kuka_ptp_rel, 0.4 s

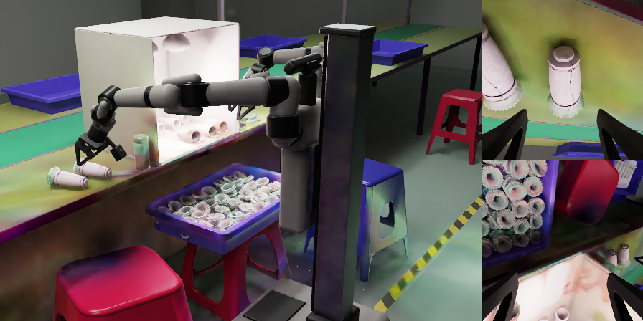R joints -83 77 -67 -111 -24 -63 -26, 384 -121 173, 9 61 -78, -10 79 61, 76. L joints -86 46 -78 -52 -61 -48 -21, 608 396 101, 48 16 -86, -33 95 0, 62. Torso joints 360. Base. Camera -788 1536 729, 53 -77 -34, -82 -57 0

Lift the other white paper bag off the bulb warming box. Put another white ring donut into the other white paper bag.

R: GRIP(77.8)
L: PTP_REL {A1 -0.38, A2 0.31, A3 -0.23, A4 -0.69, A5 0.38, A6 0.00, A7 -0.58}
L: GRIP(62.1)
